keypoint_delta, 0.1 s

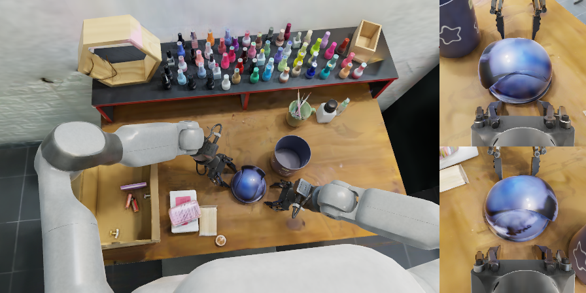R 174 1058 196, -46 87 19, 40 0 92, 61. L 44 1058 255, 52 82 -23, -40 0 -92, 63. Camera 1070, 0 94 34, 100 0 0

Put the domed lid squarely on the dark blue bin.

R492498504497500497501499506 L501499500503499503499499495
